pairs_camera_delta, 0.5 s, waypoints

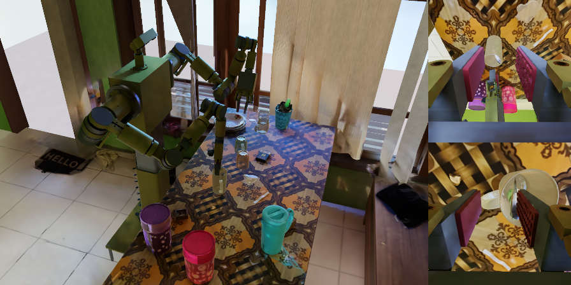R 17 137 1875, -5 79 61, 8 -61 79, 35. L 145 -172 2000, -18 98 10, 94 20 -29, 31. Camera 1345, 0 -83 -56

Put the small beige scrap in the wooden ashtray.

R: position x=-21 y=+109 z=-33 rotation rx=-3.3 ry=-9.2 rz=-9.9 grip=+19 | L: position x=+0 y=+0 z=+0 rotation rx=+0.0 ry=+0.0 rz=+0.1 grip=+1
